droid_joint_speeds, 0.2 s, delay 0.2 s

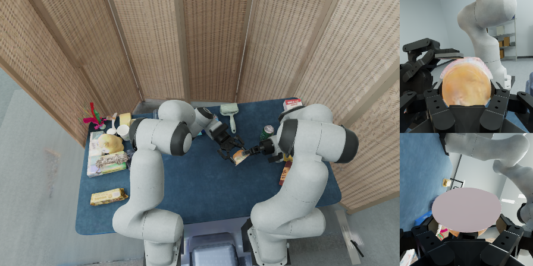R joints -7 19 -14 -140 57 77 42, 327 -143 203, -26 97 -4, -30 -4 95, 85. L joints -11 37 -12 -111 -57 80 113, 319 -133 200, -80 -59 -3, -58 80 -16, 63. Camera -147 45 1253, 50 1 -87, -3 -100 -3

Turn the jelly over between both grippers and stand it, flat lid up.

[0.00, 0.00, 0.00, 0.00, 0.00, 0.00, 0.00, 0.00, 0.00, 0.00, 0.00, 0.00, 0.00, 0.00, 0.00, 0.73]
